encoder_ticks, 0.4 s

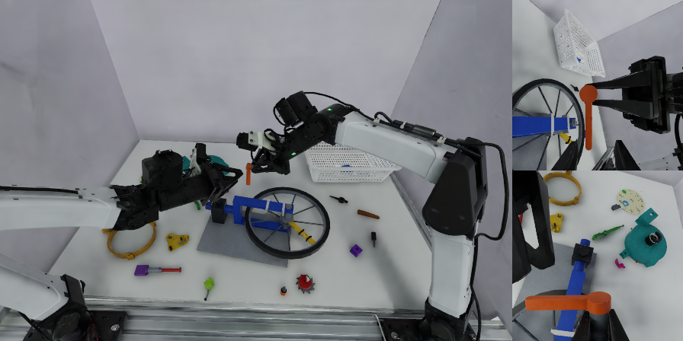R joints 44 114 109 -46 -22 -45, 331 9 235, 15 68 -72, 97 2 23, 15. L joints -50 78 42 25 3 -65, 276 61 246, 59 -78 -21, -22 -40 89, 25. Camera -174 11 666, 75 0 -66, 2 -100 2
2547,3345,3289,1527,1793,1541,15,1482,2936,2521,2335,2083,1307,25

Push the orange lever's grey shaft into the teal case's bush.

2546,3335,3280,1536,1794,1543,0,1482,2936,2521,2335,2083,1307,24
